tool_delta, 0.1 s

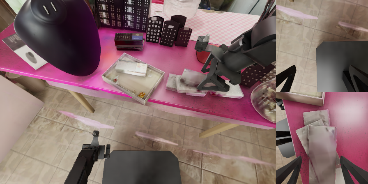R 206 316 230, -31 94 13, 40 1 92, 73. L -224 780 67, 0 96 27, 100 0 -1, 99. Base. Camera 381, 0 87 50, 100 0 0

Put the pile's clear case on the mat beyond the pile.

R498500504500500500501 L500500500500500500500 B500500500
